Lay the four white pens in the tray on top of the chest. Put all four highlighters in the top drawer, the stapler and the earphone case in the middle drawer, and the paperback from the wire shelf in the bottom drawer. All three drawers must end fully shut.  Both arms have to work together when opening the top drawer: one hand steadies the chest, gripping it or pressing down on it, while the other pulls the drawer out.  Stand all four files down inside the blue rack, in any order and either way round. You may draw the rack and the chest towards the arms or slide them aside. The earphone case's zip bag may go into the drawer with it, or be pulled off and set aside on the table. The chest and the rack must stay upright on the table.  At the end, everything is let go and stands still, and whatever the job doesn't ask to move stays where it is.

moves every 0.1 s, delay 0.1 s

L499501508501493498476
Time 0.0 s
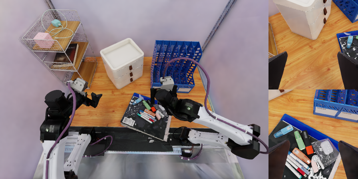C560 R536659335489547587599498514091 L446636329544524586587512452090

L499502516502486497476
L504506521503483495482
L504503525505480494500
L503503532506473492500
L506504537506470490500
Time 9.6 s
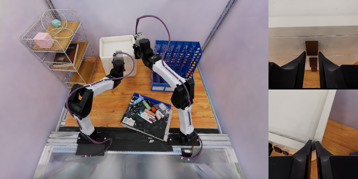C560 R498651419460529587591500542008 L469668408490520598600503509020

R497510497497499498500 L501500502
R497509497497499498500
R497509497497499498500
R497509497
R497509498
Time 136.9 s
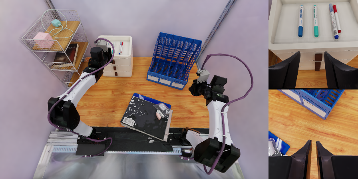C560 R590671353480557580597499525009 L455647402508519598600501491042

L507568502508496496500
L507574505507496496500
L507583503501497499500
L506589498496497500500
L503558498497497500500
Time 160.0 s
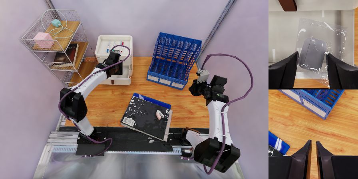C560 R590671353480557580597499525009 L467675393504567574600501494047

L504524524
L504520524
L505515522502502500490
L505513515502503500490
L504513508502503500490
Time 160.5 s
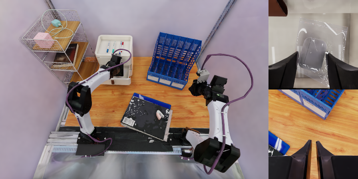C560 R590671353480557580597499525009 L466687399503569572600501495047

L504507505502503500490
L502505502
L502504500500503501516
L501503500500503501516
L501504499499503501516
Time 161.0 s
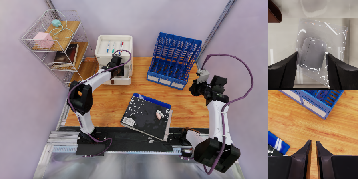C560 R590671353480557580597499525009 L467688401504567574600500495060

L500505498499502502500
L500505497498502502500
L500505497
L501504498
L499497491497500501500
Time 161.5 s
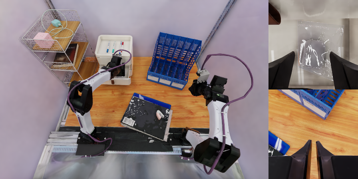C560 R590671353480557580597499525009 L467688401505567574600501493062

L497490484495500502500
L497477479495500502500
L497462476496500502500
L507441478500505500518
L519422480504510498518
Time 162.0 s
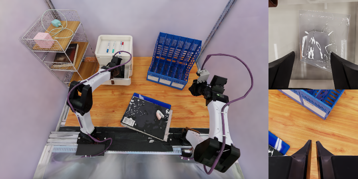C560 R590671353480557580597499525009 L465689396503573568600504492064

L545429479505524495513
L565446475504537494500
L577470469501545495500
L581484465498549496500
L581487464498550496500
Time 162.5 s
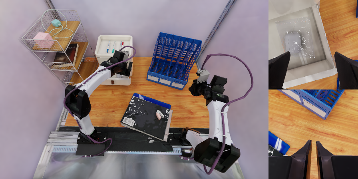C560 R590671353480557580597499525009 L485673389532571563590499456079

L581491464498551496500
L574497456497551496500
L569500448497551496500
L560502437497551496500
L555502430497552495500
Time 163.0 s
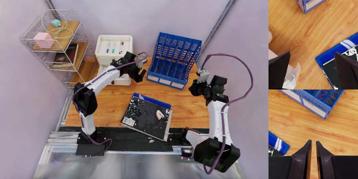C560 R590671353480557580597499525009 L509675378561571536555495417079

L548504423496552495500
L544506420495552495500
L539507417494551495500
L537507415493551495500
L533507414492551496500
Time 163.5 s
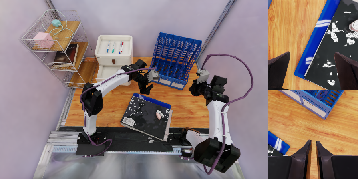C560 R590671353480557580597499525009 L526681353571570492499490401079

L531506413492551496500
L526506417491550496500
L521506420490548497500
L519511439492541496500
L517517454493534496500
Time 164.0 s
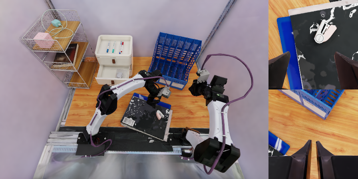C560 R590671353480557580597499525009 L542689327554566448439488422079

L506511468493522497500
L498500477493513499500
L491489480493507500500
L494480483493504499500
L496482484493502499500
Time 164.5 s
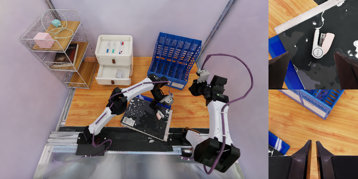C560 R590671353480557580597499525009 L545697323545565439425489434079

L497482485493501500500
L497485487494501500500
L497487490496501500500
L498491492
L498495495
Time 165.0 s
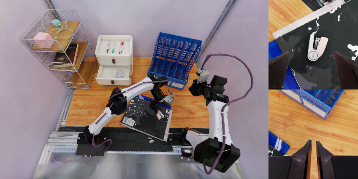C560 R590671353480557580597499525009 L544693320545561434425486436079

L499496498
L500497501
L500497502
L500497502
L501497502
L500497502
L500497502
L500497502
L500498502
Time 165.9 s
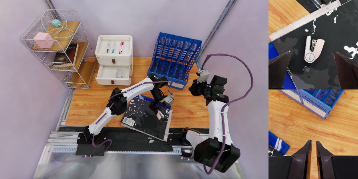C560 R590671353480557580597499525009 L544692319544561434424485436079

hold
L500503502
L500504502
L500503502
L506515498501500499492
L512526495503500497492
L510533490502501498494
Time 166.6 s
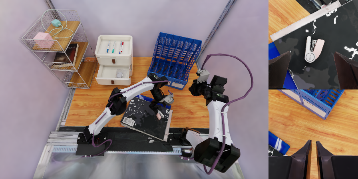C560 R590671353480557580597499525009 L544694319544560434424486436073

L510531487501501499500
L508522490
L505517494
L501514496500499501500
L500512495
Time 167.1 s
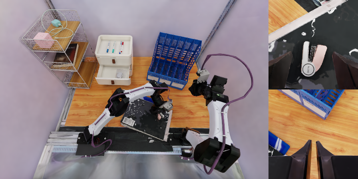C560 R590671353480557580597499525009 L545704315543560433423486438072

L500509496
L499507495
L501503497
L501502497
L500502497499499502460
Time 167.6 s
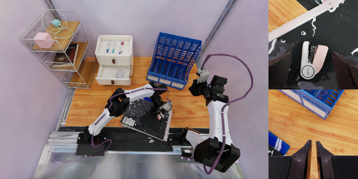C560 R590671353480557580597499525009 L545706315544560433423487438072

L500502496499499502460
L499502497499499502460
L499502497499500502464
L498502498499500502466
L498502498500500502467
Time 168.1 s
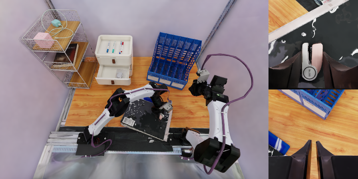C560 R590671353480557580597499525009 L545706314544560433423486437034

L499502499500500501467
L500502499500500501468
L496491498499500503490
L492481497498501505490
L497469502499500503490
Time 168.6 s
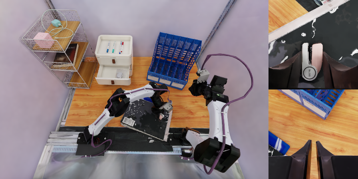C560 R590671353480557580597499525009 L544705314543561433424484437034

L505461508501500499490
L505474508
L500491505
L494508502498500504490
L495511502498500504490
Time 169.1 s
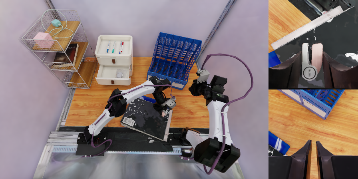C560 R590671353480557580597499525009 L547693315545561434423489437034

L497511503498500503490
L498511504
L499509504
L500504503
L501498504
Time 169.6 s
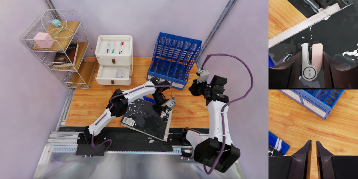C560 R590671353480557580597499525009 L546696314542561433424484438034

L502496504
L501496503
L500498502
hold
hold
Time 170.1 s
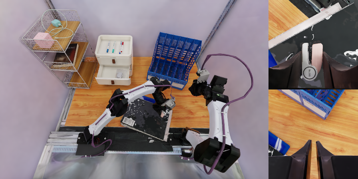C560 R590671353480557580597499525009 L546696315543561433423486438034

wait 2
L499490512500493500490
L498480524501486499490
L488471547502474499490
L479461565504465499490
L471451575505459499490
L470447579507457498490
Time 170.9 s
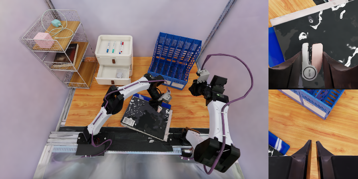C560 R590671353480557580597499525009 L539693327553562443440481423034

L469453574505457500490
L468462570504457501490
L468467570503457502490
L466467571503456502490
L464464574505455501490
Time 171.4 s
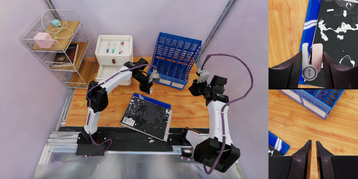C560 R590671353480557580597499525009 L523679357572567482492483402034

L462460576506454500490
L454459572509453499490
L448458569511452499490
L438461560512452498490
L430468550512453498490
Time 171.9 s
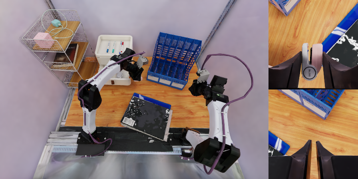C560 R590671353480557580597499525009 L504672380566571523544487411034

L423478542510453499490
L421483539510454500490
L421485539510454500490
L420485538511454501490
L419485537511454501490
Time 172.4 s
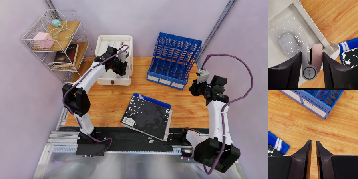C560 R590671353480557580597499525009 L476672389544574551580493441034

L418484536512454501490
L424484532512459502490
L431484529512464502490
L456482522511475501490
L477482516511484500490
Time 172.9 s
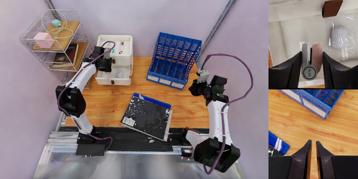C560 R590671353480557580597499525009 L447674397512574566598499483034

L492482512510491500490
L498482511510494499490
L499483511509495499490
L499483511509495499490
L499483510509496500490
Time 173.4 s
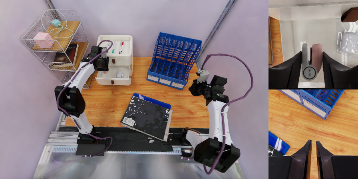C560 R590671353480557580597499525009 L443673399506573568600500491034

L500485508508498500490
L502488505506499500490
L503493503503500500490
L503500501
L501504500
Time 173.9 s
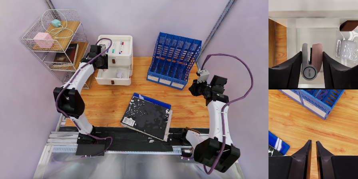C560 R590671353480557580597499525009 L443668401504567574600500494034

L500504500
L500504500
L500504500
L500504500
L500504500
L500504499
L500504500
L500504500
L500511503501501500490
L500518506503501499490
L501529505503501499490
L500534504
L500531504503501499490
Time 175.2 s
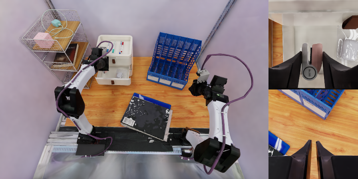C560 R590671353480557580597499525009 L443677400504569573600501494034

L500527506504500499490
L500527506502500499490
L500529505500501500490
L499522504
L499515503
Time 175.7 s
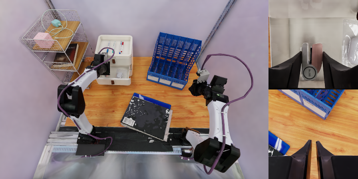C560 R590671353480557580597499525009 L443686400504569572600501494034

L500506503502501500526
L500502503502501499526
L500503502502501500525
L499504500
L500504499
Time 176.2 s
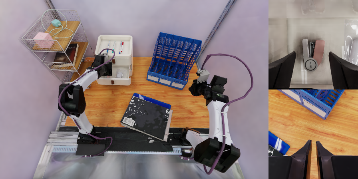C560 R590671353480557580597499525009 L443688401504568573600500494059

L500502499
hold
L499493493498500500500
L498487485495500500500
L497474481495500500500
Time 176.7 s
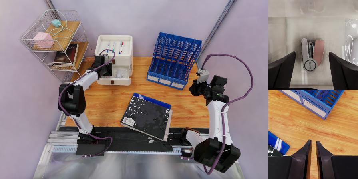C560 R590671353480557580597499525009 L443689401505569572600501493059

L497460479497499500500
L501436481505498499488
L505420482512498499488
L514430471519497497490
L524447460523496497500
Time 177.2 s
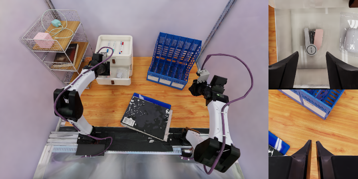C560 R590671353480557580597499525009 L444674394505565575600501492047

L531472449524496496500
L531485448524495495500
L524496464526494494500
L516502477528493492500
L506515492525493493500
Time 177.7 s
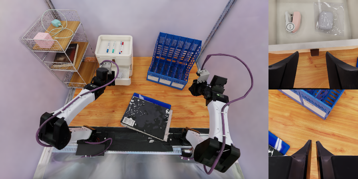C560 R590671353480557580597499525009 L457674372510545589599501488047

L500524500521494494500
L498519515515495496500
L500515526510496498500
L502504541506497499500
L501499549504498500500
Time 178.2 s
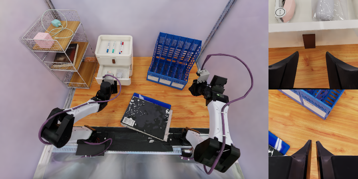C560 R590671353480557580597499525009 L458689372509537593599502490047

L501489559504498499500
L505481565506499498500
L506480566506500498500
L506482565505500498500
L506483559505500498500
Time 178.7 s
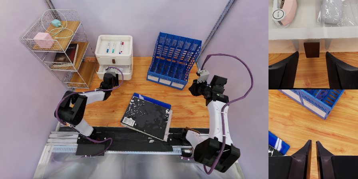C560 R590671353480557580597499525009 L457693392505539592600503493047

L505484553504500498500
L504487542503500499500
L502490535
L501492527
L500493523
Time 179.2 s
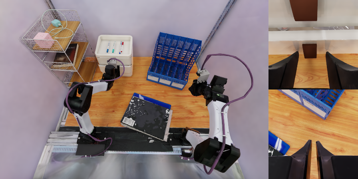C560 R590671353480557580597499525009 L459690409506535594600501493047

L500494516
L499494511
L499495507
L498495506
L498495506
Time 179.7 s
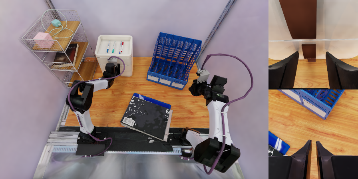C560 R590671353480557580597499525009 L459690412506535594600501493047

L498495506
L498497504
L499498503
L499498503
L499497503
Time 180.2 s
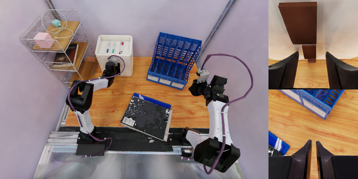C560 R590671353480557580597499525009 L459689413506536593600502493047

L499497503
L499496503
L500496502
L500496502
L500496502
L500496502
L500496502
L500490497506500498500
L500484491510499497500
L500487482515499497500
L500491473517500496500
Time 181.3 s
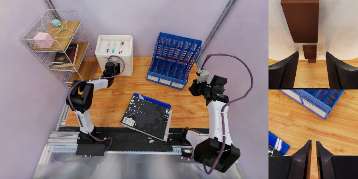C560 R590671353480557580597499525009 L459689413506531595600501493047

L500507471516500497500
L501518476514500498500
L503537479508500500500
L504563477499501503500
L504557477495501504500
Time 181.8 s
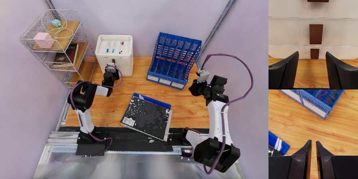C560 R590671353480557580597499525009 L457697407506516599600499495047

L504537480495501503500
L505510486
L506500489
L505505488497501501500
L505509487496501502500
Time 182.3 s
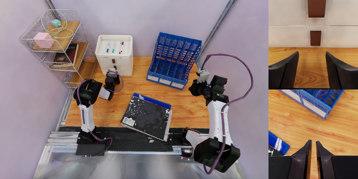C560 R590671353480557580597499525009 L457704405505517598600500495047

L505509487496501502500
L502506491497501502500
L499501496
L498498499
L498497500
